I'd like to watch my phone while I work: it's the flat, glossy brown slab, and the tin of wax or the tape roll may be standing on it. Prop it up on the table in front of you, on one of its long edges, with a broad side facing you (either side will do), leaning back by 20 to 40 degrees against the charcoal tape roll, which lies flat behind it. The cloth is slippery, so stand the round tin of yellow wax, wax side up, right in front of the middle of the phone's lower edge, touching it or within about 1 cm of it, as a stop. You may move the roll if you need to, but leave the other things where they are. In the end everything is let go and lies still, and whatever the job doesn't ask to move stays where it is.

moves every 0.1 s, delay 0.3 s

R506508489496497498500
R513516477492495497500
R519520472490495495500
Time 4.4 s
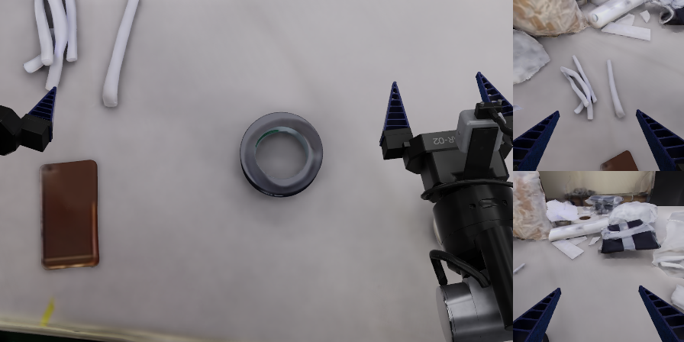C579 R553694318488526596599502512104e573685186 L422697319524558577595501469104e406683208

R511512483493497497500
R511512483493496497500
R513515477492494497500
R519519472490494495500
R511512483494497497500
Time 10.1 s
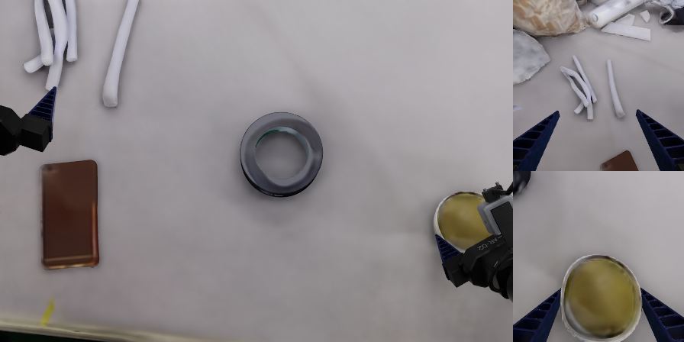C579 R574743278470579554588500548096e610654186 L422697319524558577595501469104e406683208

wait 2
R493490499500499500490
R485480498500497500490
R473481498501495500490
R467489497501494500490
R469494497500495501490
R469496499500494501490
R465498498500493501490
R461498497501493501490
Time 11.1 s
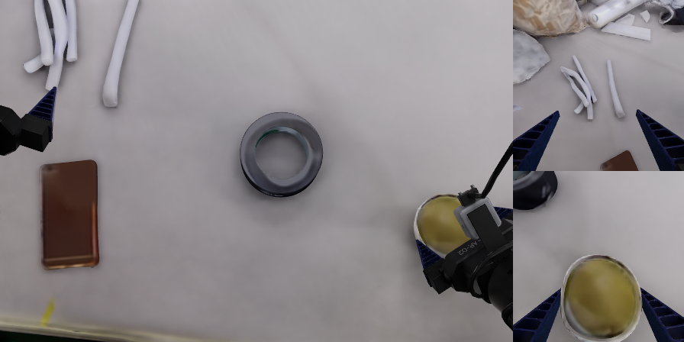C579 R564738276467579551584500554096e609655186 L422697319524558577595501469104e406683208

R461498496501493501490
R461498496500493501490
R461497497500493500490
R476497499501496500490
R475497498501496501490
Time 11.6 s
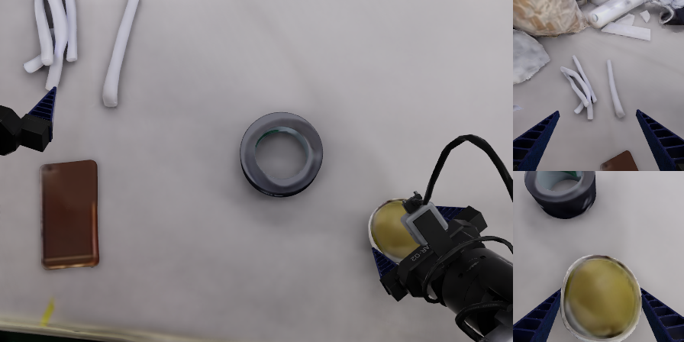C579 R547738274461579547577500564096e605662189 L422697319524558577595501469104e406683208

R469499497500495501490
R460497496500493502490
R477498499501496500490
R476498499501496500490
R469499497500494500490
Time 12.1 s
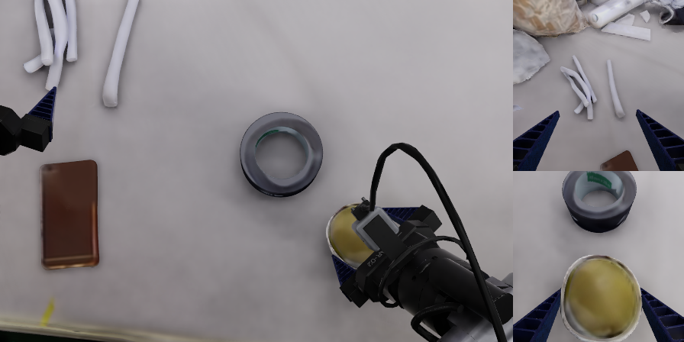C579 R531737273457579543571501570096e599670192 L422697319524558577595501469104e406683208

R461498496500493501490
R477499498501496501490
R477498498501496501490
R470499497500494500490
R461498496500492500490
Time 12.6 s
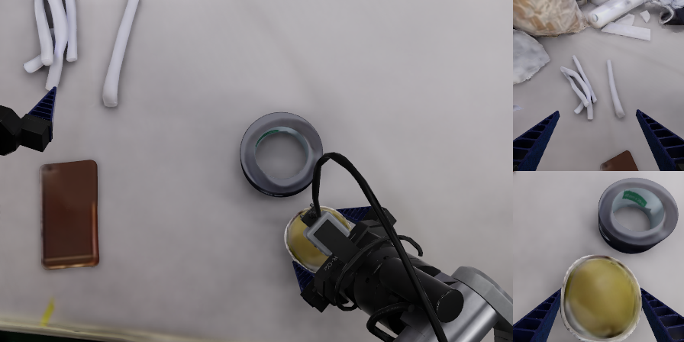C579 R517737271453579539564500577096e592677198 L422697319524558577595501469104e406683208

R477499499501495500490
R477499498500496500490
R470500497500495500490
R461497496501493501490
R478499498500495500490
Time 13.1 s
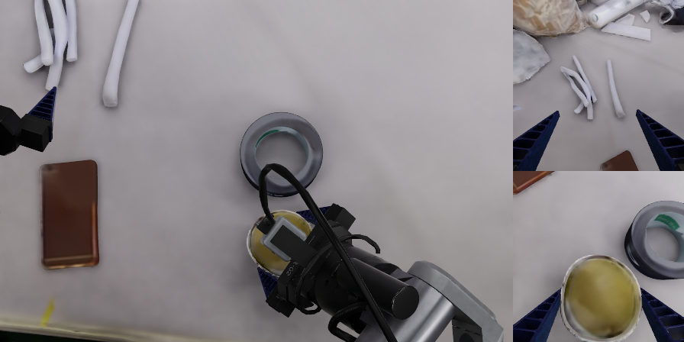C579 R504737270450579535557500582096e585682203 L422697319524558577595501469104e406683208

R477499498500495500490
R470500497500494500490
R461498495501493501490
R478499498501496500490
R479500497500496500490
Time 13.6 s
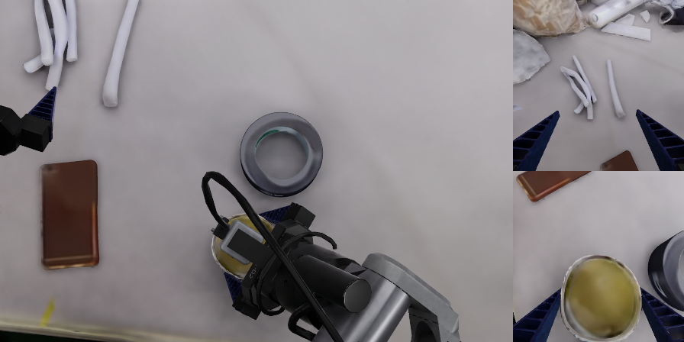C579 R488737268446579529548501588096e575687209 L422697319524558577595501469104e406683208

R475502497500495500490
R472500497500495501490
R479501499500496500490e489500517
R484504499501497500490e495498516
R488506499
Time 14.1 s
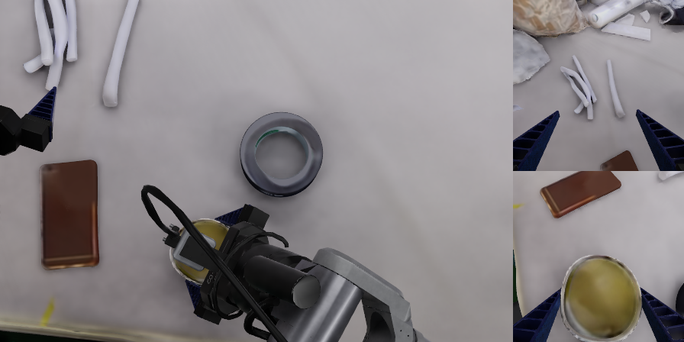C579 R476738266444579525542501591096e567689214 L422697319524558577595501469104e406683208

R492508499500498500490
R493505500
R494504501
R493503500e500498511
R493503500501498500490e501497513
